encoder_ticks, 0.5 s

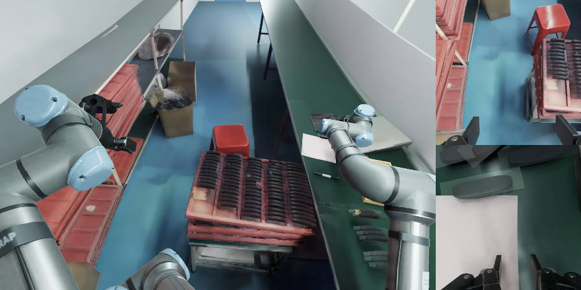R joints -100 -150 -48 -61 89 4, 857 -593 35, 20 -5 -98, -24 -97 0, 38. L joints -44 -54 -111 -85 71 41, 376 376 421, 47 1 -88, 3 -100 1, 88. Camera -60 53 931, 69 3 -72, 7 -100 3
911,347,1504,1350,3063,2092,38,1548,1434,788,1084,2855,2509,88

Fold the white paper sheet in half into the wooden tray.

912,343,1500,1357,3062,2095,37,1548,1434,788,1084,2855,2509,88
